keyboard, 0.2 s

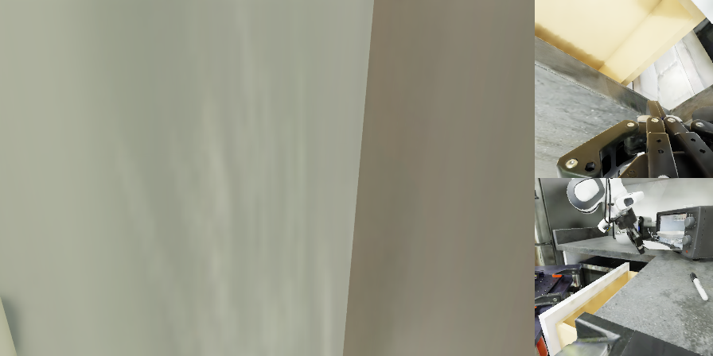R -77 511 782, -35 89 30, -68 -2 -73, 0. Camera 546, 0 47 88, 100 0 0

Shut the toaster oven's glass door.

-
